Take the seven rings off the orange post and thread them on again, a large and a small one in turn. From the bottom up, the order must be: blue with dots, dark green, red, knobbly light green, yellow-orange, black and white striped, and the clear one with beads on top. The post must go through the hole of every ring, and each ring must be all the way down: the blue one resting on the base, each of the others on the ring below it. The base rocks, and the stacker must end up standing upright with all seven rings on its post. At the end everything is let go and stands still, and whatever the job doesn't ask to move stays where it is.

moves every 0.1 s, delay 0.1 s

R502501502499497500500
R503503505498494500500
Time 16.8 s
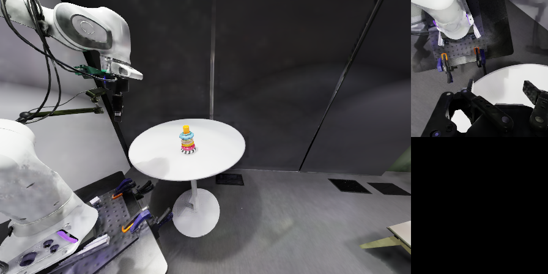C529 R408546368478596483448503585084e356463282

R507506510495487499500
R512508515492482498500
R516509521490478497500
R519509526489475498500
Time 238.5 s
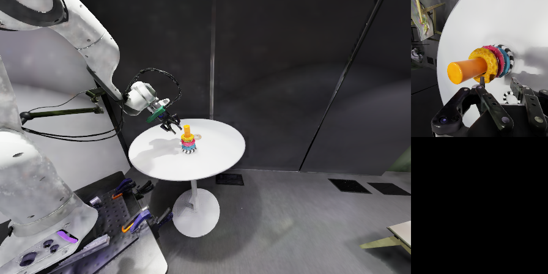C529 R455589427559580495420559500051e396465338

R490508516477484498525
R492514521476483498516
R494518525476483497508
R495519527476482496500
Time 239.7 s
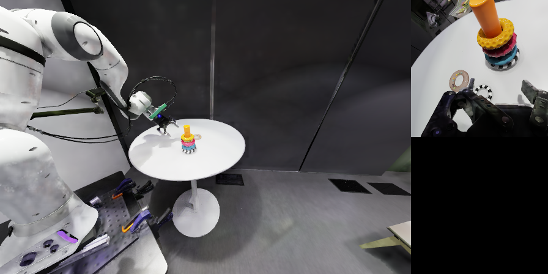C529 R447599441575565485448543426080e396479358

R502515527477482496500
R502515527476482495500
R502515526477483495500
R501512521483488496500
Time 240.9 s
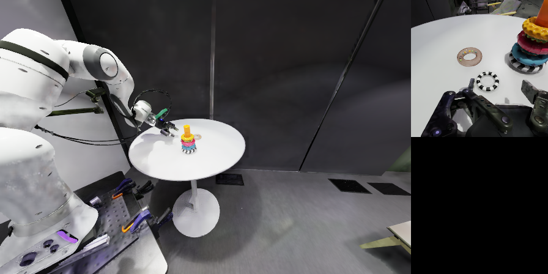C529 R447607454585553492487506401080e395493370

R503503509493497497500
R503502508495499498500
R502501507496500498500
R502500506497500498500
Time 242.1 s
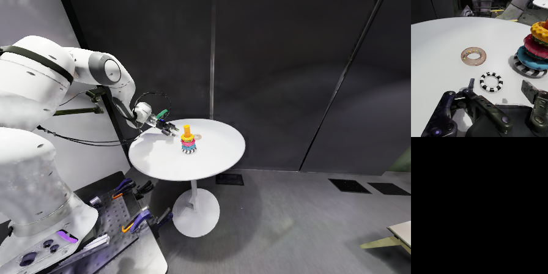C529 R447609457587549491490500400080e394497373

hold
R499499498
R499499498
R499499498
R499499498
R499499498
R499499498
R499499498
R499499498
R499499498
hold
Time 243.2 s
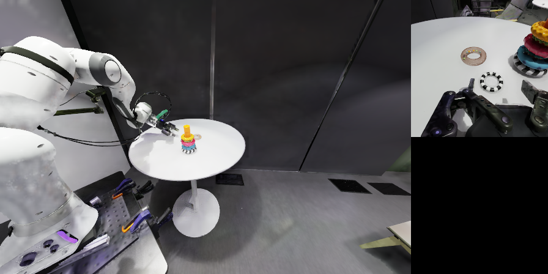C529 R447609457586549491490500401080e394497373

hold
hold
hold
hold
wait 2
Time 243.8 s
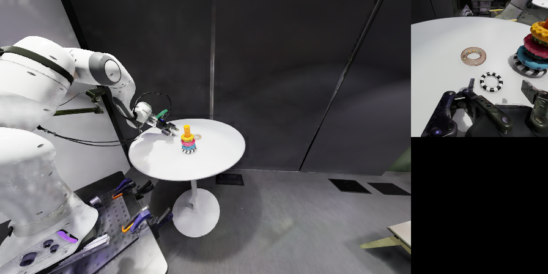C529 R447608457586550491490500401080e394497373

hold
R506506498
R512512497
R521520497
R526526499
R527529502
R525529505
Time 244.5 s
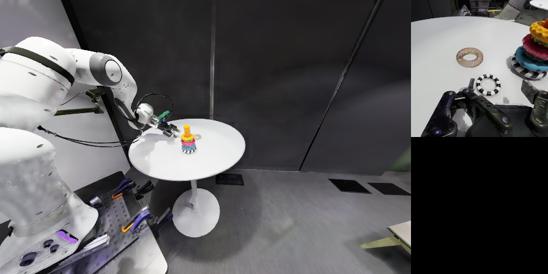C529 R451611454586549489488498401080e395498373

R521526509502497500500
R518523512503497500500
R513518513503497500500
R512516514504498499500
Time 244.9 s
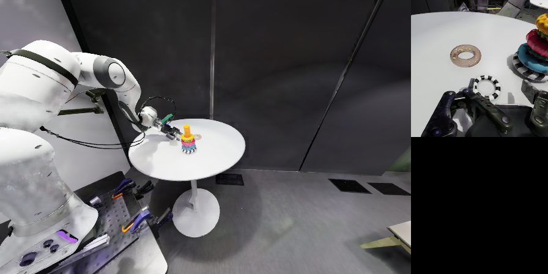C529 R456616452586550488488496401080e397500374

R512515514504498499500
R513516514504498499500
R513517514504498499500
R513518514504498499500
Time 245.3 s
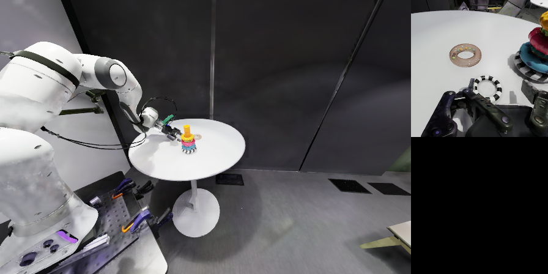C529 R457618452586550488488496401080e398501374

R511519513504498499500
R510517514504498499500
R508514514504498499500
R508512514504498499500
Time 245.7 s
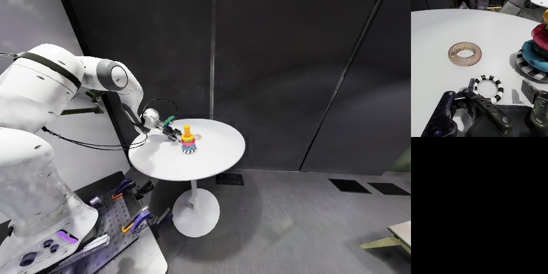C529 R459620452586550488488497401080e399502375

R508510514504498499500
R507510513504498499500
R507510513503498499500
R507510510503498500464
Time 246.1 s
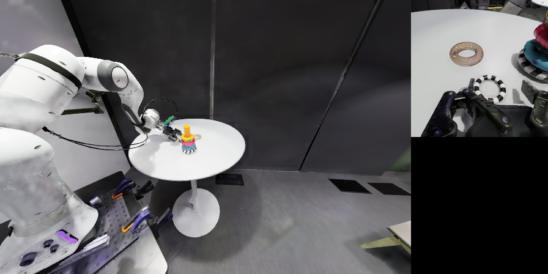C529 R459620453586550489489498401080e399503375

R505508507502499500464
R503504504501499500467
R500500502500500500476
R498499501500500500485
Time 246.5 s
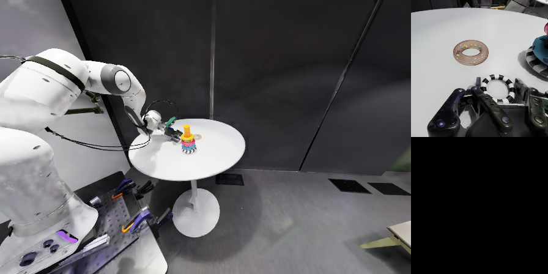C529 R461623455586550491490500400059e400506376

R498499500500500500486
R498499499500500500486
R498499499500500500486
R498499499
R498499499
R498499499
R498499499
R498499499
R499499499
R499499498
R499499498
R499499498
R500499498
R500499498
R500499498
R500499498
R500499498
R500499498
R500499498
R500499498
R500499498
R500499498
R500499498
hold
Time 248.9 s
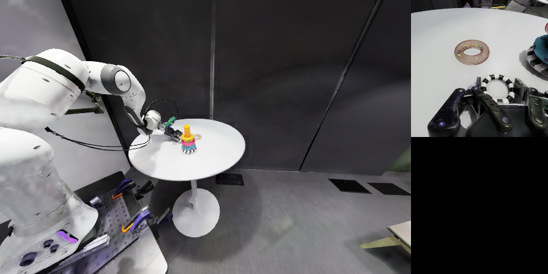C529 R461623456586550492490500400059e400506376

hold
hold
hold
R500490500
R500482500
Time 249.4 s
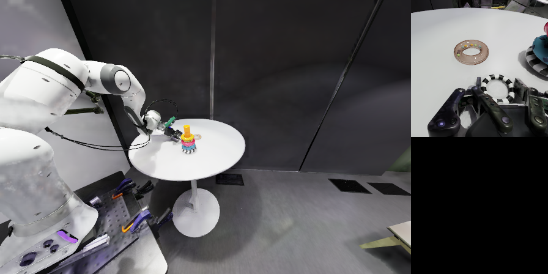C529 R460623455586550492490500400059e400505376

R500464500
R500448499
R499435497
R498427496
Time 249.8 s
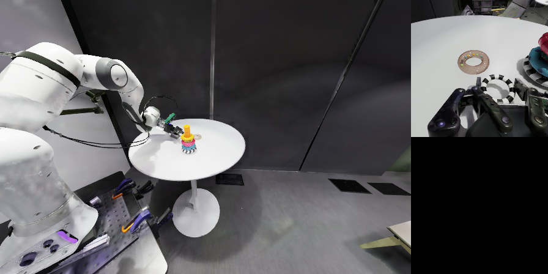C529 R461613457587549492490502401059e399500373

R498425495497500502490
R498426494497500502490
R500428491497499502490
R501429489497499502490
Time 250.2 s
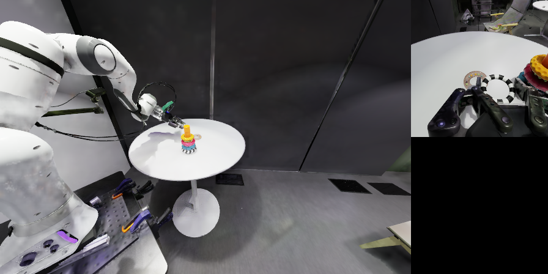C529 R461590457587549492490503401059e397487365

R506438476497499502490
R511445463497499502490
R515466453497499502490
R516484449497499502490
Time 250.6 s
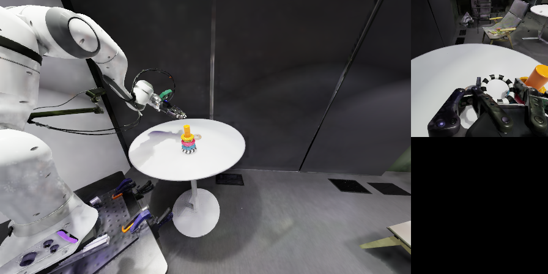C529 R463570451587549491489502401059e395476355

R515497450498498503490
R514504454498498502490
R514505461499497501490
R512504469500497501490
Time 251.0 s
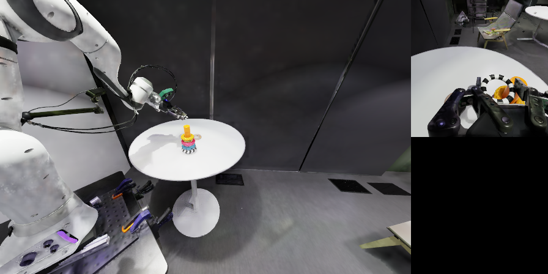C529 R468568436586550489487499401059e395469345

R511502476501496500490
R508500487502496500490
R508499491502496499490
R508499494501497499490
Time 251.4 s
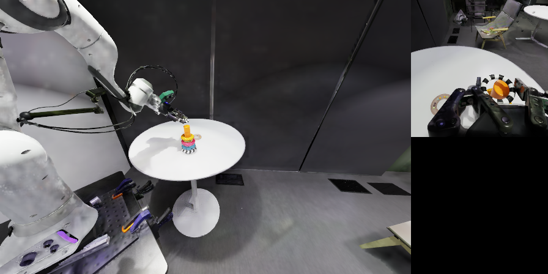C529 R470570427586550489488499401059e394466340

R508499495501497500490
R508500497501497500490
R508499498502497500490
R508498501502497499490
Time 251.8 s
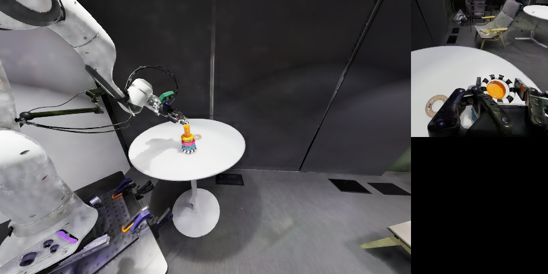C529 R471570423586550488487498401059e394465338

R508498501501497499490
R508499500501497499490
R507499502501497500490
R506498504502496500490
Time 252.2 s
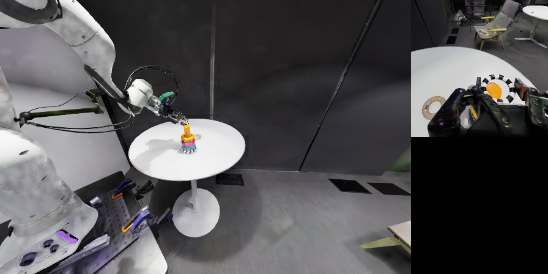C529 R472571421586550488487498401059e394464337

R506497506502496500490
R506497507501497499490
R506497508501497499490
R505498508501497499490
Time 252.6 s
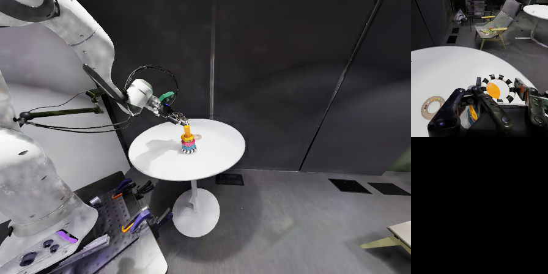C529 R472571420586550489488499401059e394464336

R505498507
R504499505
R502499504
R501499503
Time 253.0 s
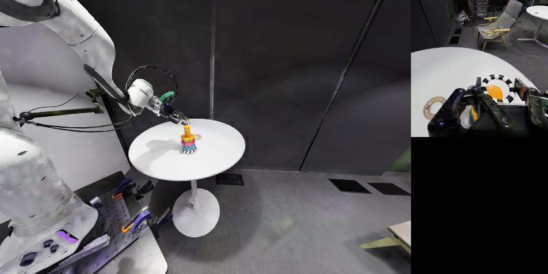C529 R474570421586550491490499400059e394464336

R500499503
R500499503
R500500503
R500500502
hold
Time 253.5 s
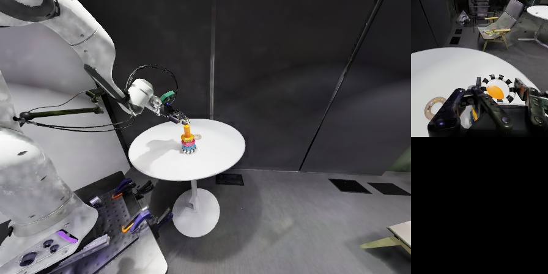C529 R474570422586550492490500400059e394464336

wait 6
R501507501
R501512502
R502517502
R502520503
R502521503
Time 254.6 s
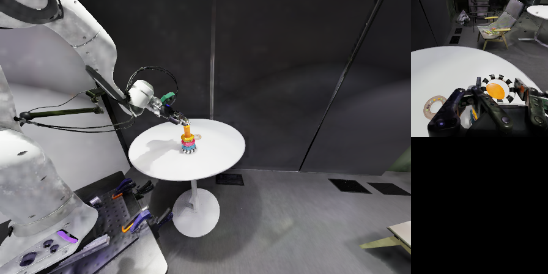C529 R474573422586550491490499400059e395464337

R502521503
R502526503
R502529504
R502527504
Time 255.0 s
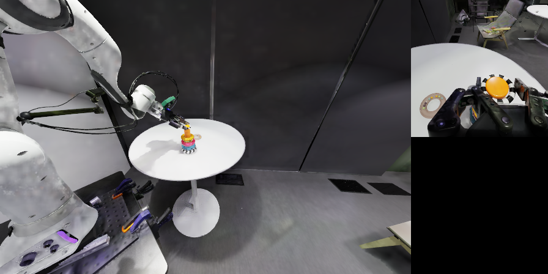C529 R474579422586550491490499400059e397467341

R502525504
R502521504
R502518504
R502515503
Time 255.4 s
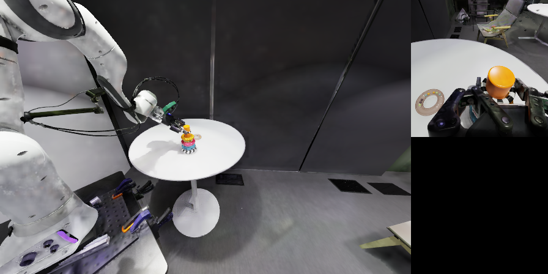C529 R474586422586550491490499401059e399469345

R502513503
R502511502
R501510502
R501510502
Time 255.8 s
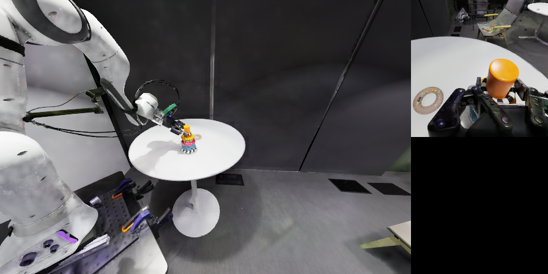C529 R474590422586550491490499401059e400471347

R501509502
R502507502
R502505502
R502503502
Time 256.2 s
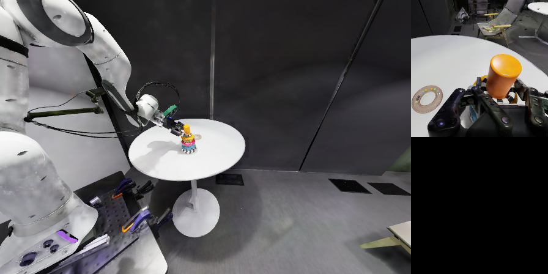C529 R474592422586550491490499401059e400472348

R502502502
R501501502501500500516
R501501501501500500516
R501501501500500500516
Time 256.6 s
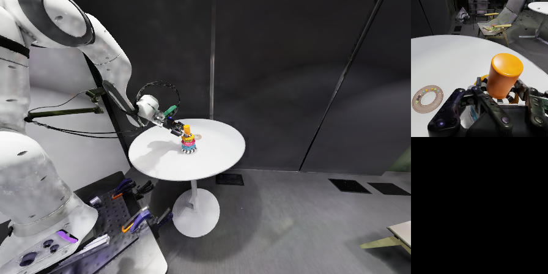C529 R474592423586550491490500401062e400472348

R500501500500500500508
R500500500
hold
hold
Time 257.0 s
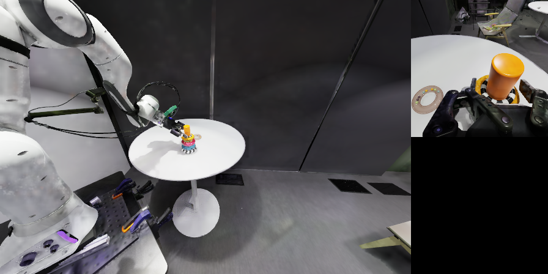C529 R474592423586550491490500401074e400472349

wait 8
R491495501
R483490502
R470483502
R461476501
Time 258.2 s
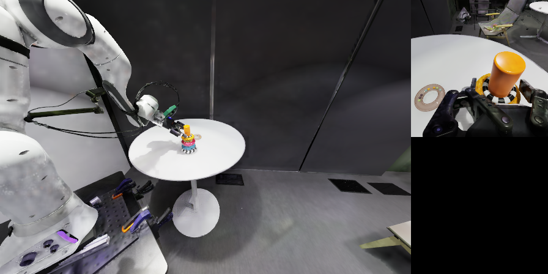C529 R472592424586550492491500400074e399472349

R456470497
R454471498501504500460
R453474499503506501460
R467481495502506501460
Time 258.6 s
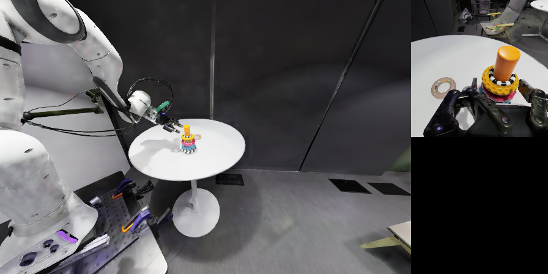C529 R461586429586550494491503400067e395470347

R479491499507510502468
R489500503512515502477
R494507510516518503486
R495512517518520503494
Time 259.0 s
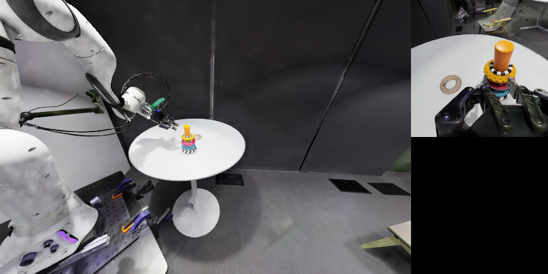C529 R454583431585553492483513402033e393469347

R495517522519521503500
R495520524519521504500
R496521525519521504500
R497521525519521504500
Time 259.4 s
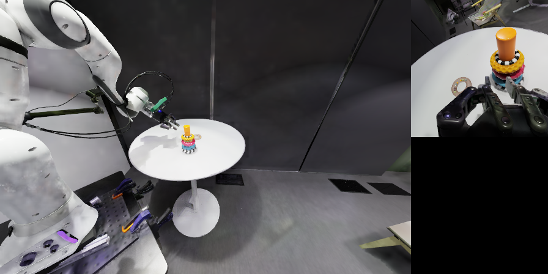C529 R453587438581558490465533412030e394473351

R498521525519521504500
R499521526519521504500
R502521526519521505500
R504521526520520505500
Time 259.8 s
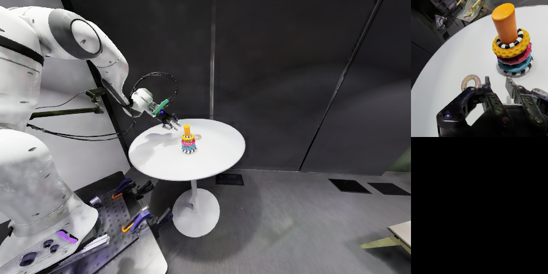C529 R453591445577562487449549429030e397479357

R507522527520520505500
R508522527520520505500
R510522527520520506500
R512522527520520506500
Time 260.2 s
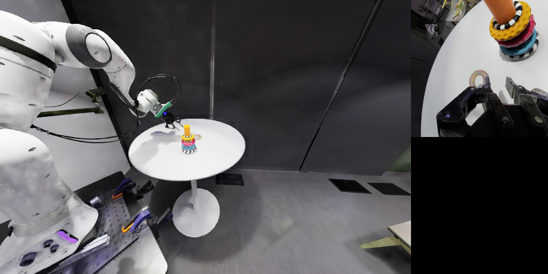C529 R456596453573567488436560452030e399484362

R514522526521519506500
R514522525520519506500
R510518518514514505500
R508516516512513505500
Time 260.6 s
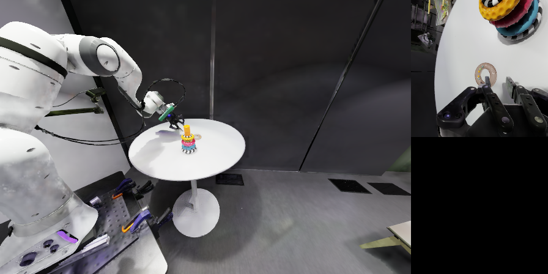C529 R460601460569572490428566477030e402490366

R506514515511511505500
R505512514510511505500
R504511512509509504500
R502509508506507504500
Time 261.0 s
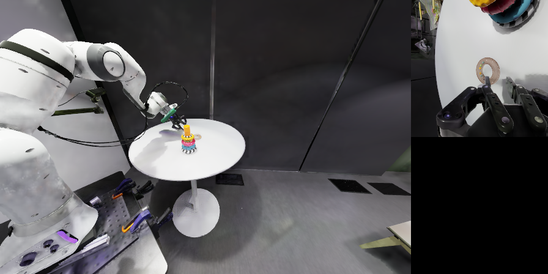C529 R463604465566574492425566492030e404493368

R501509507505506504500
R501509506505506504500
R502509507505506504500
R502509506504506504500
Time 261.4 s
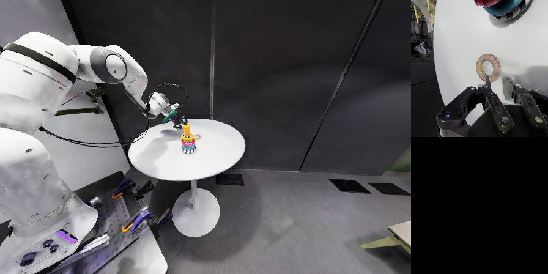C529 R464605467565575494425566500030e404495369

R502508505503505504500
R502508505503505504500
R500507503502504503500
R499506502501503503500
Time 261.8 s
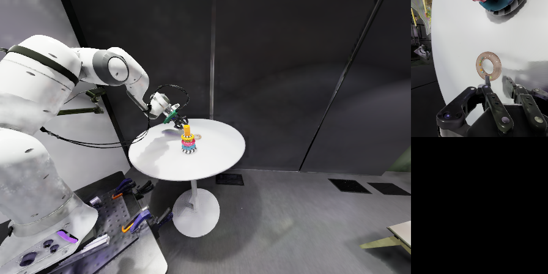C529 R465606469565576494424565505030e405497370

R498505500500502503500
R498505500500501503500
R498504500500501503500
R498504499500501503500
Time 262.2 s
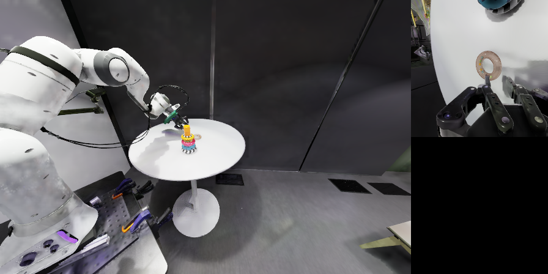C529 R465607469565576495424565507030e405497370

R499504499500501503500
R499503500
hold
hold
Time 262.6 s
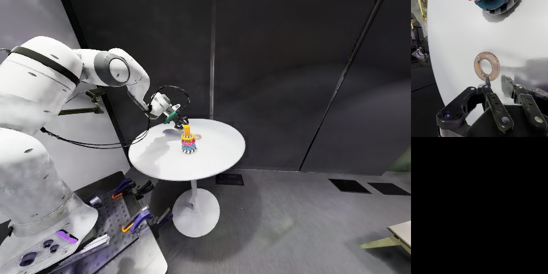C529 R465608469563577494423563508030e406498370

hold
hold
hold
hold
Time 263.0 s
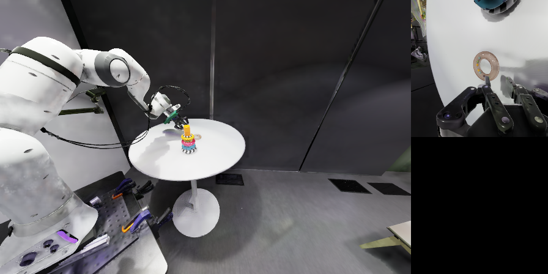C529 R465608469562578494422563508030e406498370

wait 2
R504506499
R508513498
R514521498
R517525499
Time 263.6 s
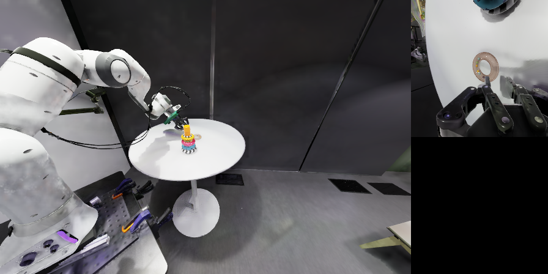C529 R465610468562578494422562507030e407499370

R516521501
R515517502
R513514503
R510508504
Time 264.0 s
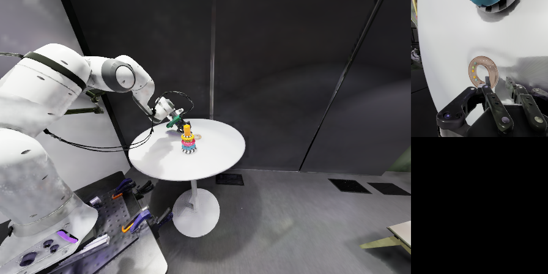C529 R469617467560579493421561508030e409503372

R510507504500499497500
R510506503500499497500
R511506503500498497500
R510505502500498497500
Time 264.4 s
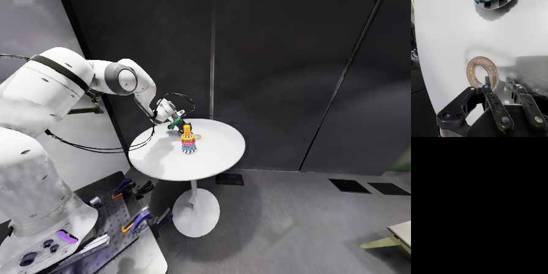C529 R471620467560579493421561508030e410505373

R510505502500498497500
R509505503500498497500
R508505503501498497500
R507506502501498497500
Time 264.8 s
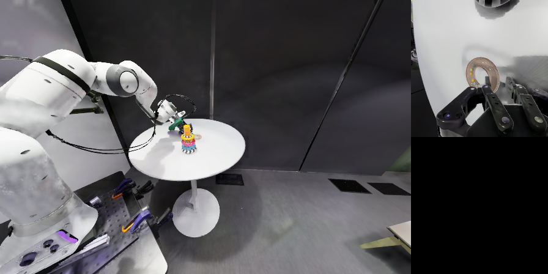C529 R472621467560579492421561508030e410507373

R507506502500499497500
R506506501500499497500
R506506501500499497500
R505506500
